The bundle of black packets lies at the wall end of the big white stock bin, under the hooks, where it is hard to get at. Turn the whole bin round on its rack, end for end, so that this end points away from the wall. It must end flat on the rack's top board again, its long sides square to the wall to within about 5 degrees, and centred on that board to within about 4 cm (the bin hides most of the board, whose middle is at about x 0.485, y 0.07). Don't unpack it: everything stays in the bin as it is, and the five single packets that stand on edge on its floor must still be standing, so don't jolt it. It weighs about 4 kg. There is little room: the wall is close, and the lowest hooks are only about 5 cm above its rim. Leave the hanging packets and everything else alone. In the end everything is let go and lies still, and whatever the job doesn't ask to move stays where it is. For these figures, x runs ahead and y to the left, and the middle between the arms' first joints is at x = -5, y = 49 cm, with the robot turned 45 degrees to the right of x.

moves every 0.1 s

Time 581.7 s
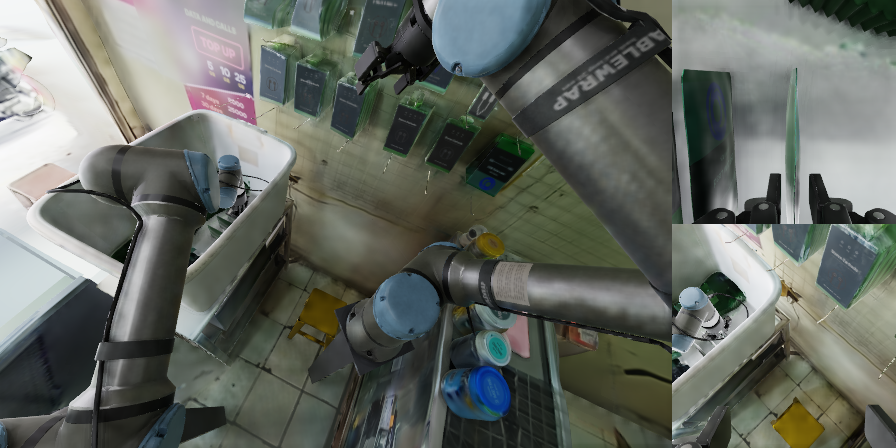C553 R532563381480588543592502540087 L435746424500600500542500591017

L500500500500500500491
hold
hold
hold
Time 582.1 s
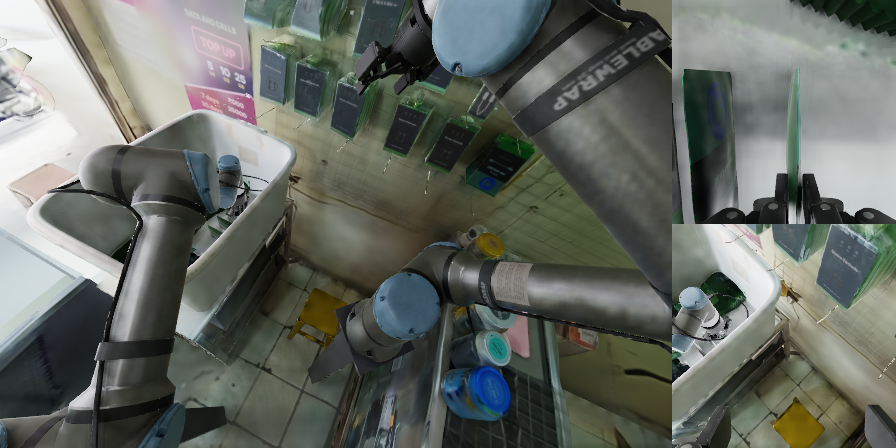C553 R532563381480588543592502540087 L435746424500600499542500591012

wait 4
L500500500500500500505
L500500500500500500505
L500500500500500500505
hold
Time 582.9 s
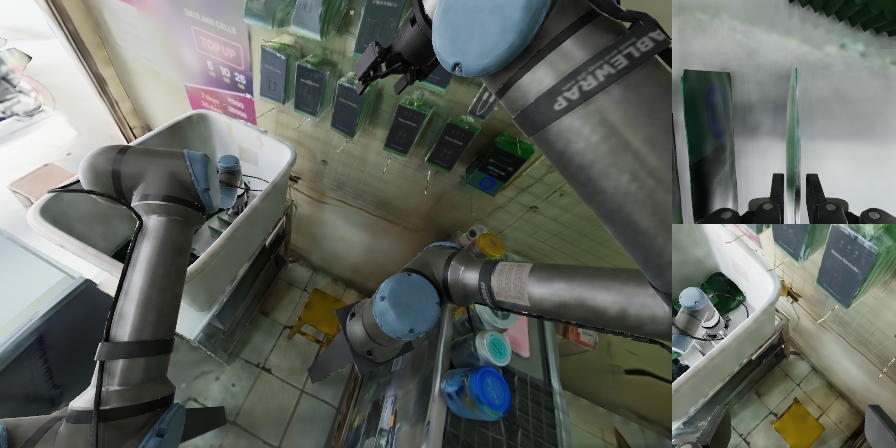C553 R532563381480588543592502540087 L435746424500600500542500591018

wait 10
L500499500500500500506
L500499500500500500506
L500495500500500500505
L500492500
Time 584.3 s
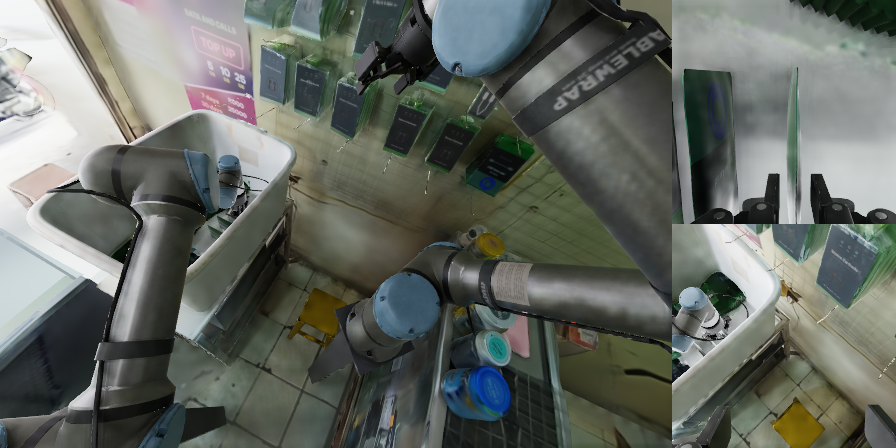C553 R532563381480588543592502540087 L435746424500600499542500591024

L500486500
L500483501
L500481501
L500482501500496500500
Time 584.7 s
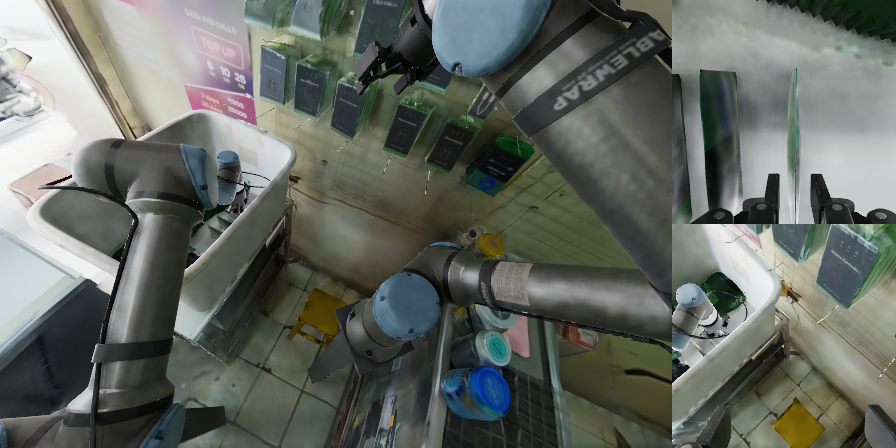C553 R532563381480588543592502540087 L435740424500600499541500591024

L500482501500493500500
L500481501500490500500
L500485501500493500500
L499486501500492500500
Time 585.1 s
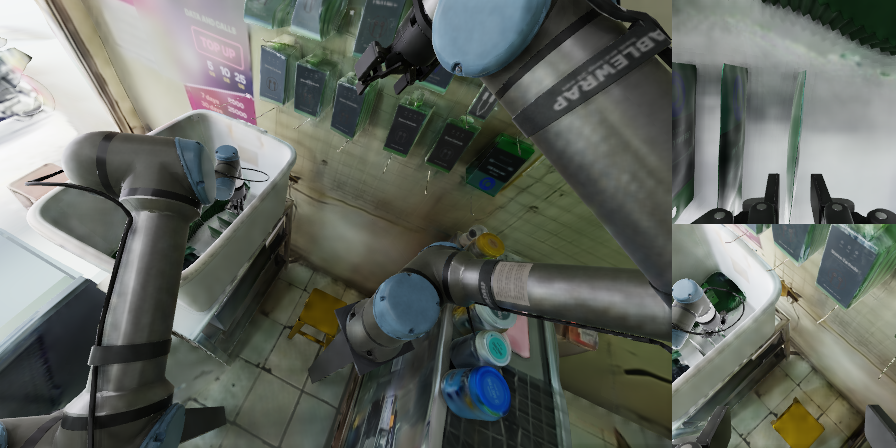C553 R532563381480588543592502540087 L435735424500600499532501595024

L498485502500492500500
L498482502501490500500
L498481502501490500500
L499485502500492500500
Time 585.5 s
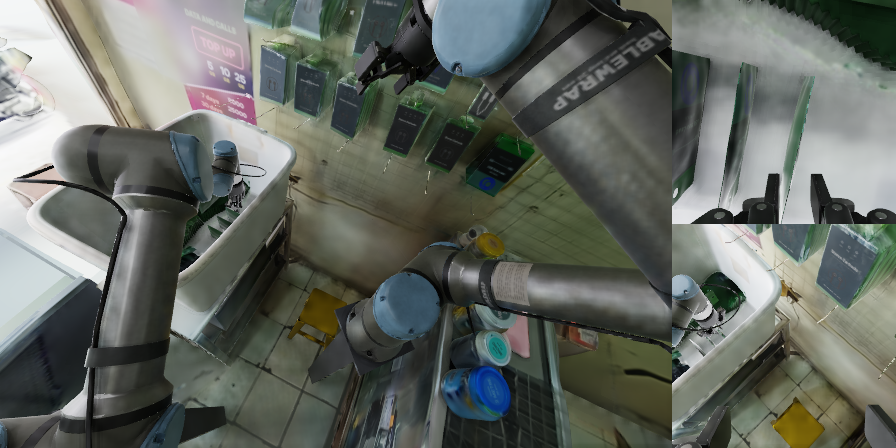C553 R532563381480588543592502540087 L434730424500600500521500598024

L498485503500492500500
L497485503500492500500
L495482504501490500500
L495482503500490500500
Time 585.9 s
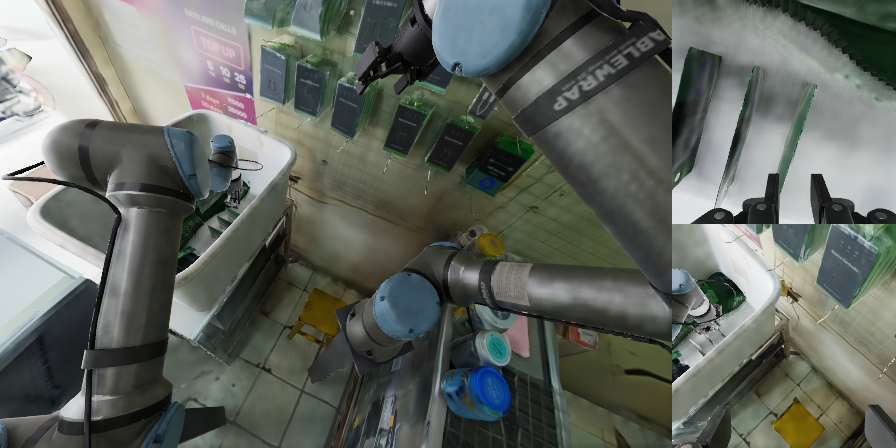C553 R532563381480588543592502540087 L432725425500600500510500600024

L497486502500492500500
L496487503500492500500
L494486505501491500500
L491484506500490500500
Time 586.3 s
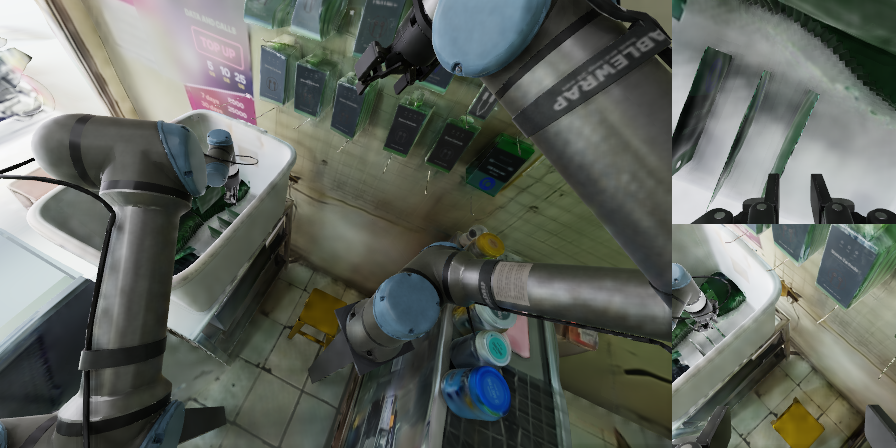C553 R532563381480588543592502540087 L431720426500600499499501600024

L492483506500490500500
L494488505500492500500
L493488505501492500500
L491488506501492500500
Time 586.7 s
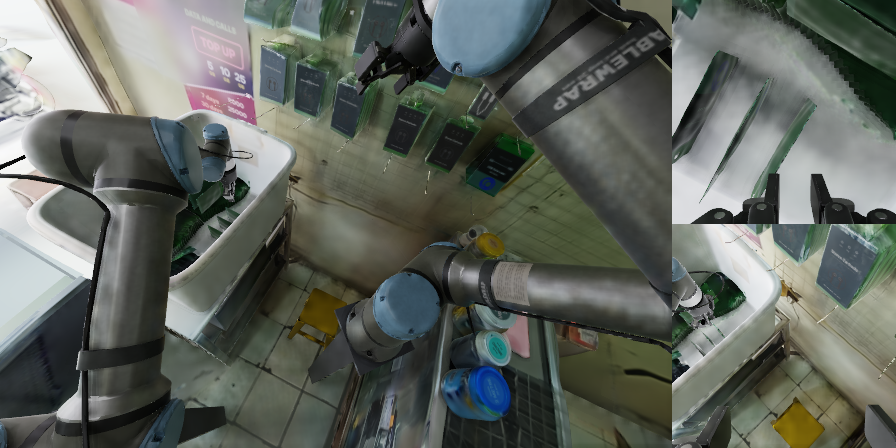C553 R532563381480588543592502540087 L428717427500600499488501599024

L489486508500490500500
L489486508500490500500
L491489507500492500500
L491491506501492500500
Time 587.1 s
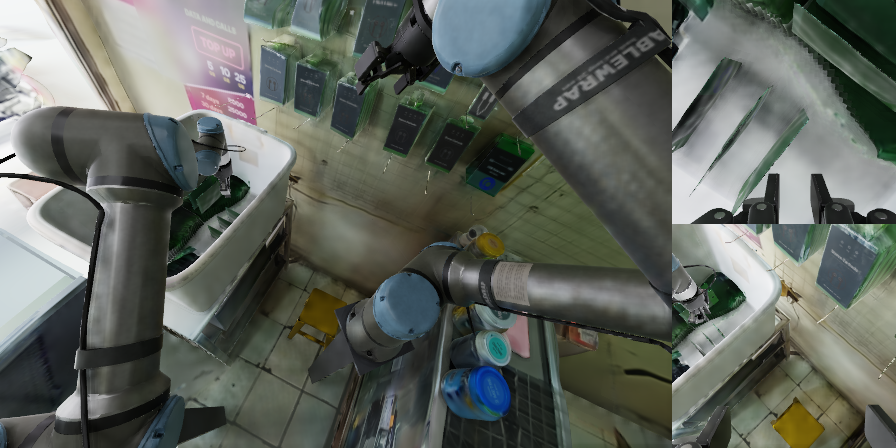C553 R532563381480588543592502540087 L424713429500600499477501597024

L490490507501491500500
L487489508501490500500
L487489509500490500500
L490491507500492500500
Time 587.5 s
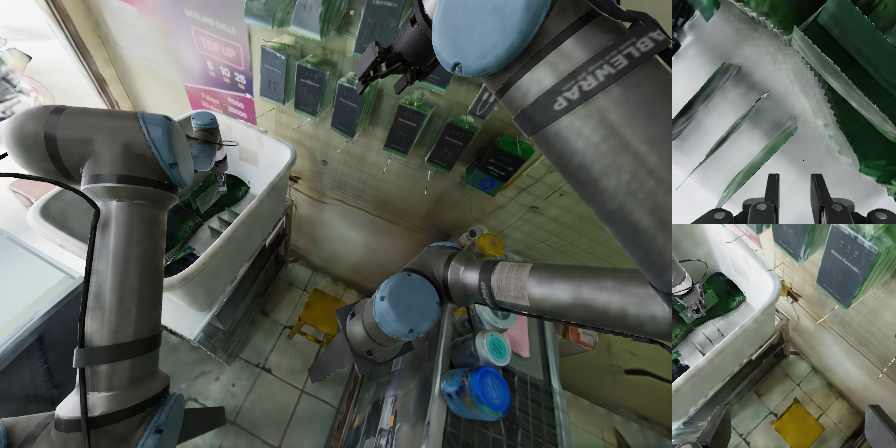C553 R532563381480588543592502540087 L420710431500600499465500594024

L490493507500492500500
L489496506500492500500
L487494508500490500500
L487496507500490500500
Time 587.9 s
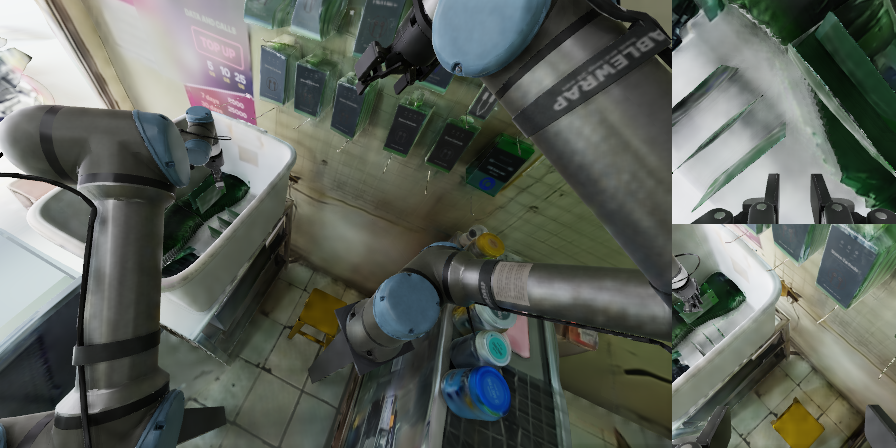C553 R532563381480588543592502540087 L416708434500600499455500589024

L490497505500492500500
L489498506500492500500
L488498506500491499500
L485498508500490499500
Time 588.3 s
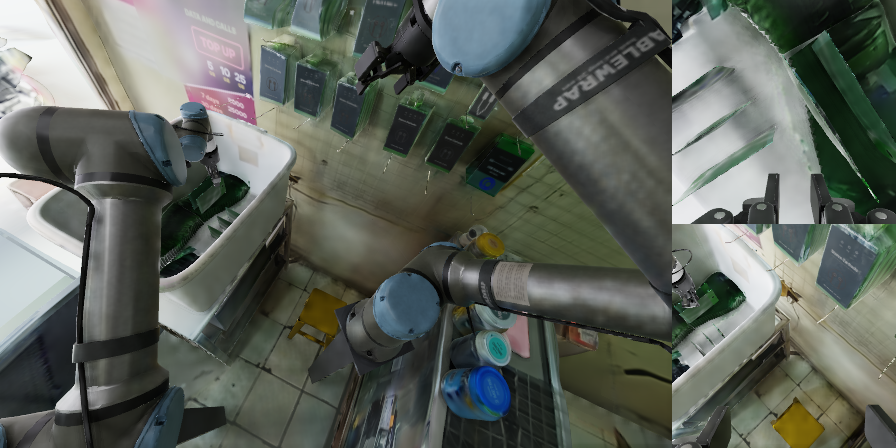C553 R532563381480588543592502540087 L411707436500600500445500584024

L486499507500490500500
L489499505500492500500
L489500505500492500500
L488501506500492500500
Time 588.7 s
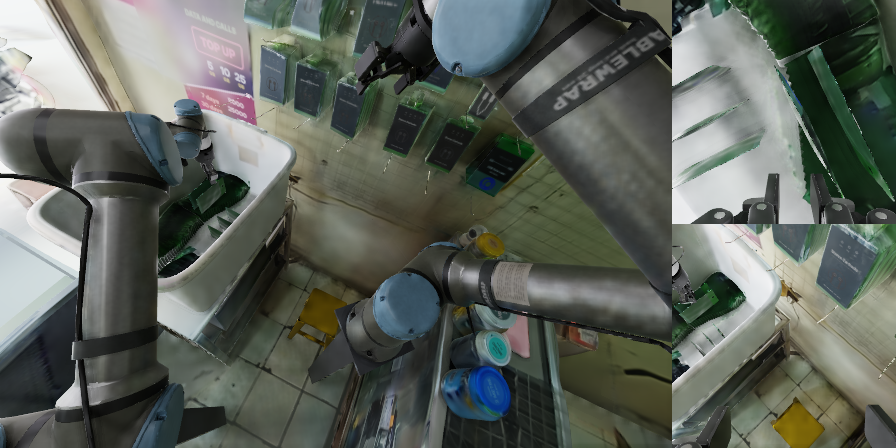C553 R532563381480588543592502540087 L407706438500600500437500577024

L486501508500490500500
L486502507500490500500
L488501505500492500500
L489503505500492500500
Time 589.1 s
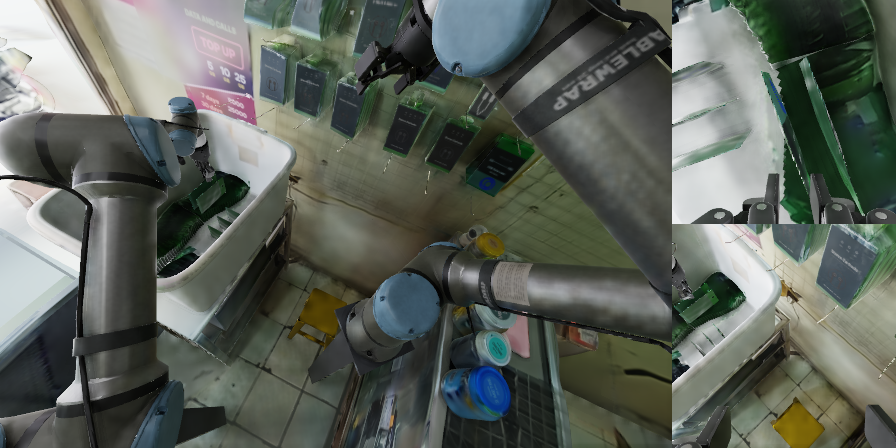C553 R532563381480588543592502540087 L402706441500600500428500570024

L488504506499492500500
L487506507499490500500
L488505506500491500500
L489505504500492500500
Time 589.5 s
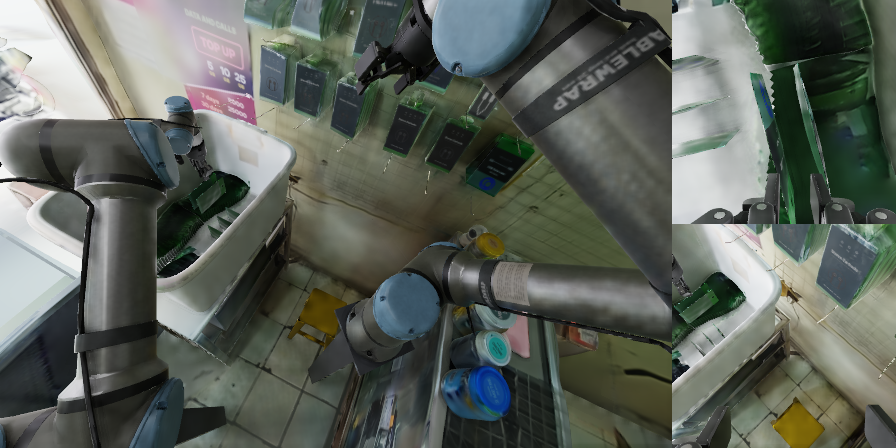C553 R532563381480588543592502540087 L398708443500600500421500561024

L491506504500493500500
L493507503500493500500
L495508503500494500500
L495507503500495500500
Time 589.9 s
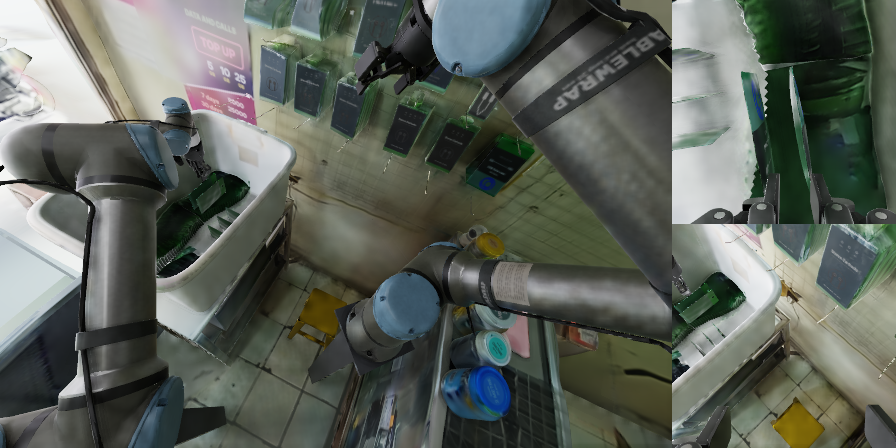C553 R532563381480588543592502540087 L395710444500600500416500554024

L495507503500495500500
L496506501500495500500
L496505502500496500500
L497505502500497500500
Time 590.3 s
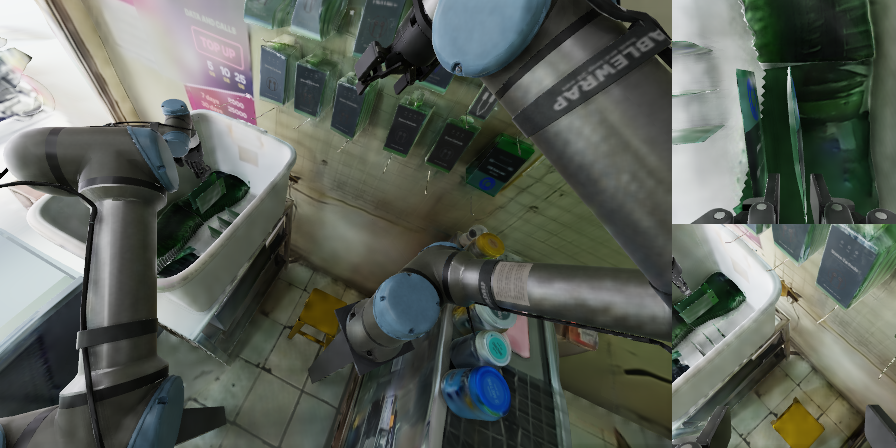C553 R532563381480588543592502540087 L394712445500600500413500550024

L497504502500497500500
L498504500
L498504501500497500500
L499505500
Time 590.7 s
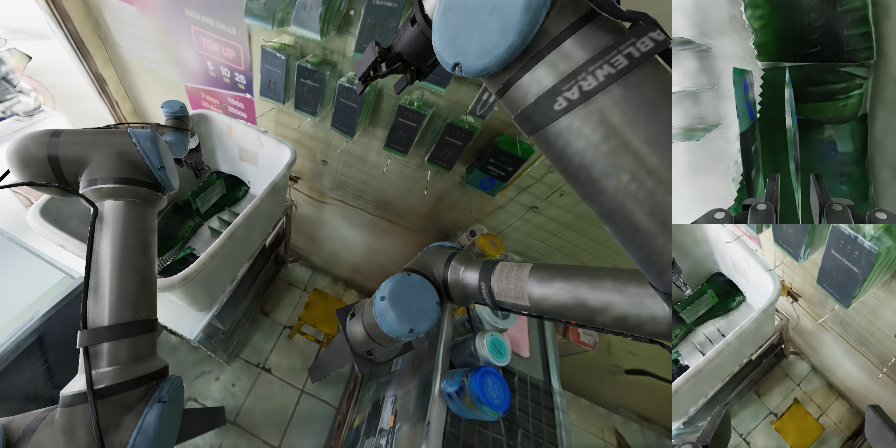C553 R532563381480588543592502540087 L393713445500600500412500547024

L499505500500497500500
L500503500
L500504500
L500504500500498500500
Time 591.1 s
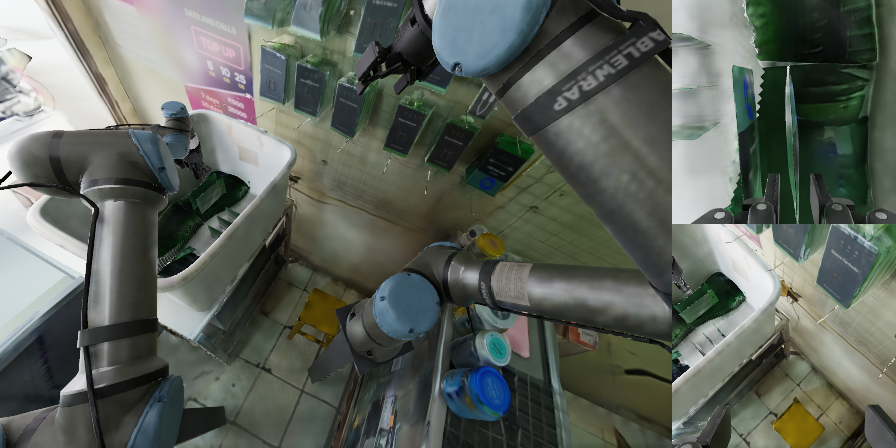C553 R532563381480588543592502540087 L393715445500600500411500545024

L500504500
L499503500
L499504500500498500500
L499505499
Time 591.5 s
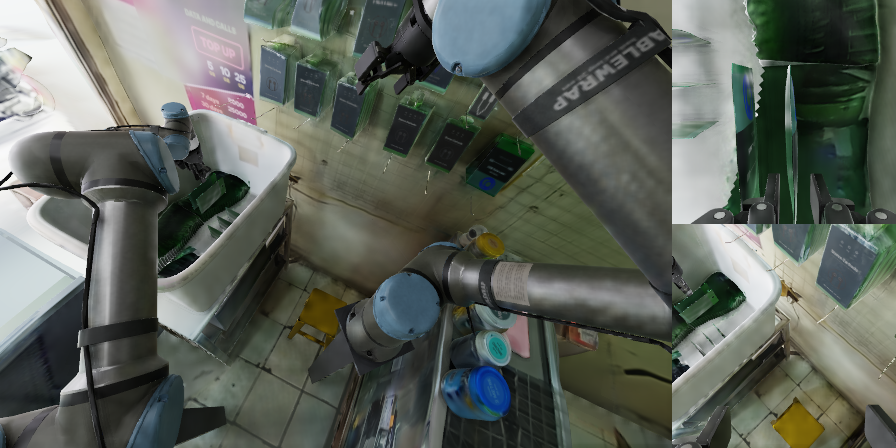C553 R532563381480588543592502540087 L392715445500600500410500543024

L500504500
L500503500500499500500
L500504500499498500500
L500503500
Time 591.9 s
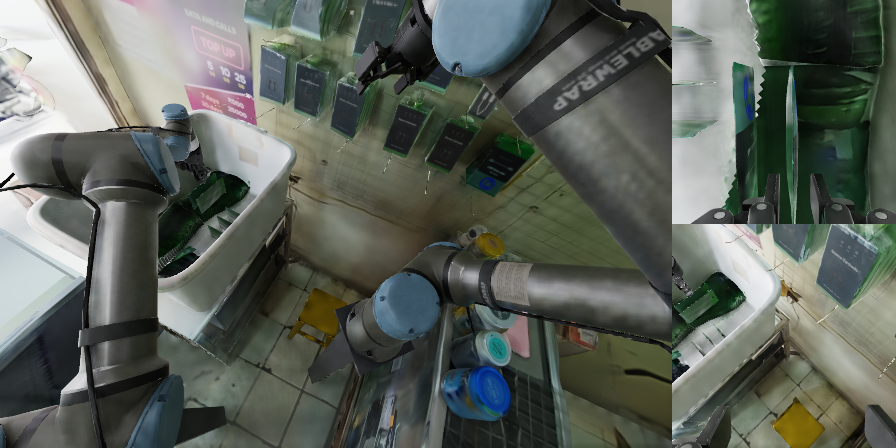C553 R532563381480588543592502540087 L392716445500600500409500541024

L500502500
hold
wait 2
L501504500
L501507500
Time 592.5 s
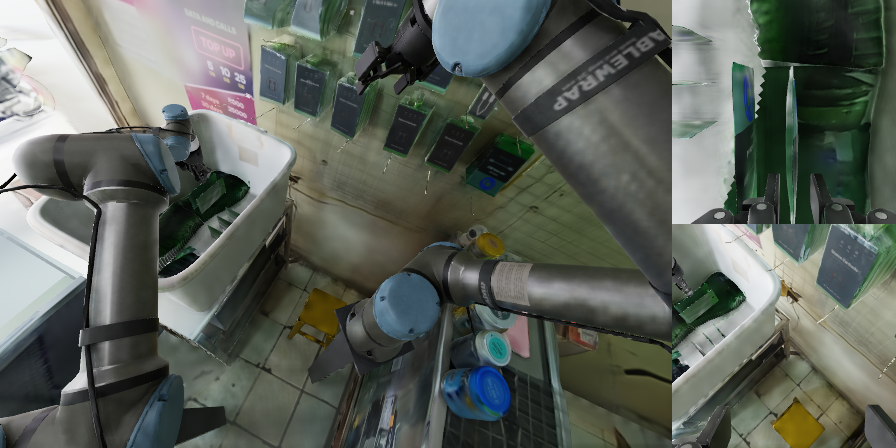C553 R532563381480588543592502540087 L392717445500600499409500541024

L501509500
L501508501
L501508501
L501507501
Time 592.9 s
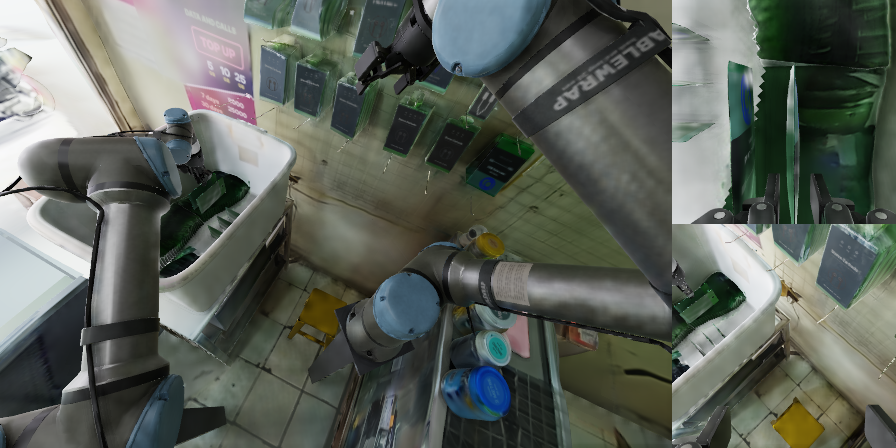C553 R532563381480588543592502540087 L392721445500600499409500540024

L500506501
L500505501
L500505501
L501505500
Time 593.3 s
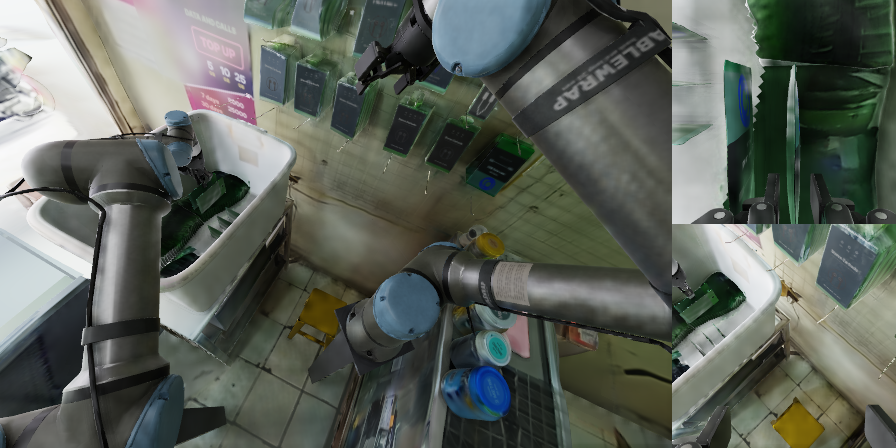C553 R532563381480588543592502540087 L392723445500600499409500540024

L501504501
L501504501
L501504500
L501503500
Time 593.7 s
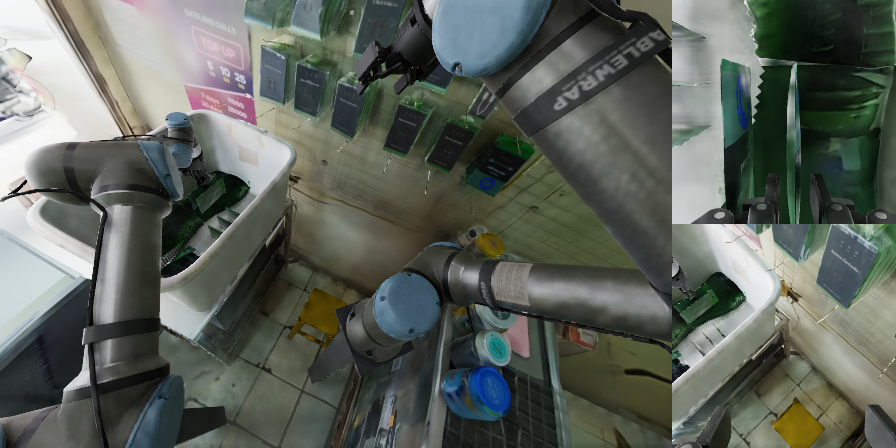C553 R532563381480588543592502540087 L392724445500600499409500540024

L500502501
L501503500
L500503501
L501503500
